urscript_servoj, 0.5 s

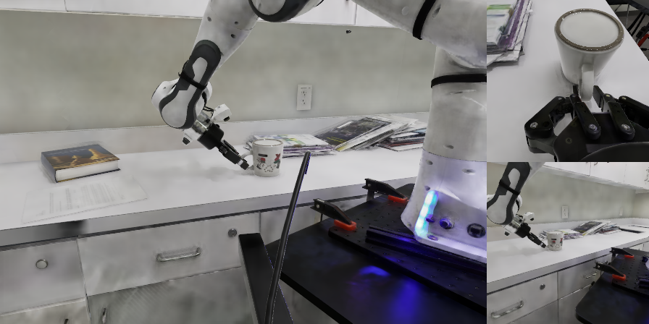R joints 29 60 -21 -80 -16 102 -40, 583 4 37, -37 -65 -67, -87 50 0, 33. Camera -166 613 334, 74 -60 -29, -63 -78 0
servoj([0.5113, 1.0421, -0.3592, -1.3912, -0.2744, 1.7796, -0.7034])
rq_move(160)

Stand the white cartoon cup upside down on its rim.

servoj([0.5113, 1.0379, -0.3619, -1.3923, -0.2755, 1.7766, -0.7017])
rq_move(151)
